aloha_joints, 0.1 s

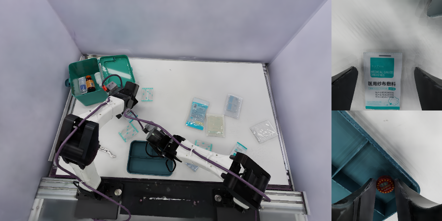R joints 60 109 70 -28 6 14, 205 34 35, 28 28 -92, 71 -70 0, 25. L joints -16 114 74 -32 -33 -61, 410 256 32, 39 45 -80, 76 -65 0, 82. Camera 49 10 866, 39 2 -92, 5 -100 0
[-0.284, 1.998, 1.294, -0.567, -0.570, -1.057, 0.89, 1.044, 1.906, 1.222, -0.495, 0.110, 0.240, 0.27]

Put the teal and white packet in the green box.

[-0.283, 2.016, 1.256, -0.520, -0.552, -1.041, 0.83, 1.042, 1.904, 1.180, -0.457, 0.117, 0.249, 0.22]
